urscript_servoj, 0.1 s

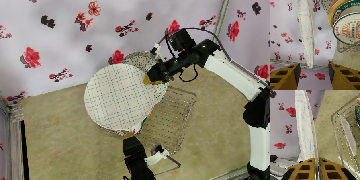R joints 23 112 119 -56 -49 26, 383 0 322, 10 86 -50, 34 -50 -80, 3. L joints -75 55 18 44 -70 88, 215 129 254, 100 -6 3, 2 -15 -99, 44. Camera -196 262 964, 64 -24 -73, -35 -94 0
servoj([0.4095, 1.9499, 2.0848, -0.9850, -0.8484, 0.4572]) # right
rq_move(246) # right
servoj([-1.3061, 0.9582, 0.3107, 0.7696, -1.2194, 1.5332]) # left
rq_move(135) # left

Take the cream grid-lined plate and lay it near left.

servoj([0.4148, 1.9853, 2.0753, -1.0112, -0.8703, 0.4464]) # right
rq_move(255) # right
servoj([-1.3015, 0.9692, 0.3247, 0.7689, -1.1965, 1.5259]) # left
rq_move(136) # left
